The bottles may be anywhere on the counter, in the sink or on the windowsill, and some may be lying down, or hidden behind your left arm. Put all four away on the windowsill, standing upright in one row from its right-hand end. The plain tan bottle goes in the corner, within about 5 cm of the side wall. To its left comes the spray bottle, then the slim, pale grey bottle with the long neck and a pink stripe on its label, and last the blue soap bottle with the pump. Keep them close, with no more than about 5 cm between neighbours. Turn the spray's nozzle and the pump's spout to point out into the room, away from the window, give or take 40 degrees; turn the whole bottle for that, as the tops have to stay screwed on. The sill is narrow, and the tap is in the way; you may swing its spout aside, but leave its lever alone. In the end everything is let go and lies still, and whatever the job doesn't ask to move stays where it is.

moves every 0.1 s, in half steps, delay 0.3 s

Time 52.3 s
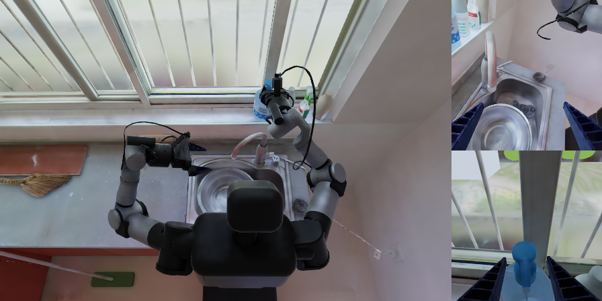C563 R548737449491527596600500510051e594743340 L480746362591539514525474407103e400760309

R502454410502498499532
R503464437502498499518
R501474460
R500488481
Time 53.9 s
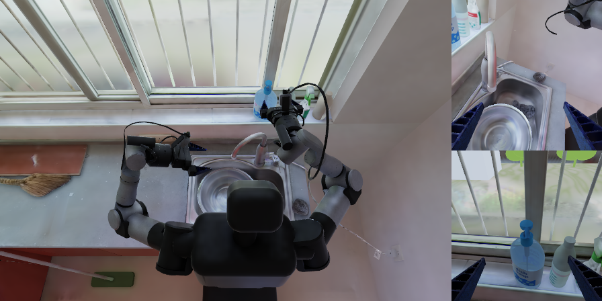C563 R550725421490527596599500511102e605740334 L480746362591539514525474407103e400760309

hold
hold
hold
hold
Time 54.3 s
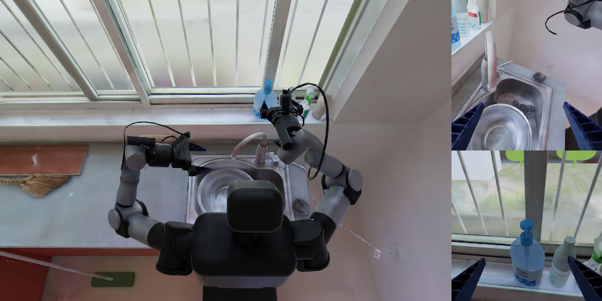C563 R550725421490527596599500511102e605740334 L480746362591539514525474407103e400760309

done
